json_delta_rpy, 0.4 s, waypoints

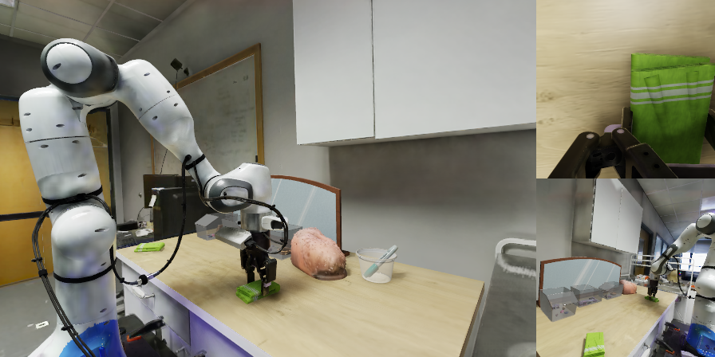R 361 -182 19, 1 1 -100, 15 99 1, 64. Camera -133 -703 352, 72 69 -4, 69 -72 -3

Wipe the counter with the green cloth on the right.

{"arm": {"position": {"x": 7.9, "y": 93.9, "z": 0.7}, "rotation": {"roll": -0.4, "pitch": 0.5, "yaw": -5.9}, "grip": 0.61}}
